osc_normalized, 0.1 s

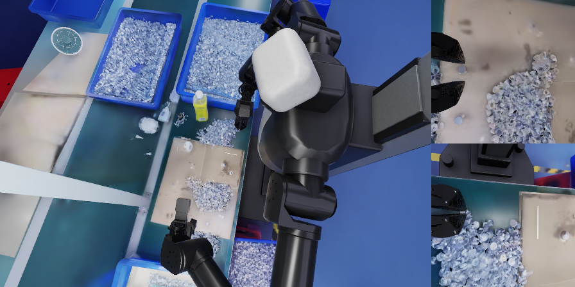R 151 -130 7, 0 35 -93, 100 0 0, 2. L 308 347 38, 0 -25 -97, -100 -3 1, 28. Camera 192 299 1047, 6 -30 -95, -98 -19 0

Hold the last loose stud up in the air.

[0.000, 0.000, 0.000, 0.000, 0.000, 0.000, 1.00, -0.004, 0.000, 0.012, 0.000, 0.000, 0.000, 0.40]
